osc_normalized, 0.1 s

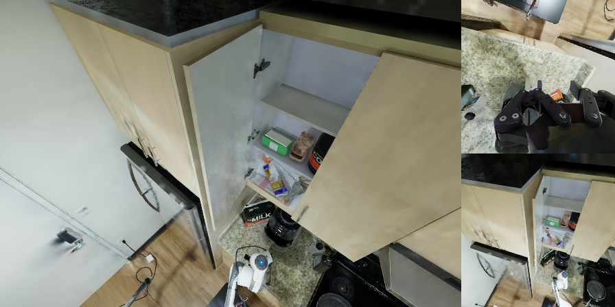R 329 202 409, 15 16 -97, -31 94 11, 59. Camera -8 93 1827, 49 46 -74, 69 -73 0

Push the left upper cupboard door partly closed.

[-0.048, 0.064, 0.044, -0.040, -0.067, 0.077, 0.14]
